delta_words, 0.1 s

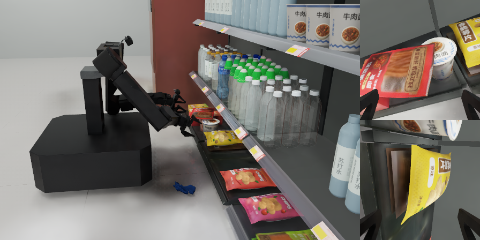R 105 734 1840, 84 51 19, 49 -86 11, 89. L 28 640 2014, 91 38 13, 0 33 -94, 99. Camera 858, 0 34 94, 100 0 0

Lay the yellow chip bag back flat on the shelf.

R right 25 down 6 tipaway 0 open 2 L right 0 close 1
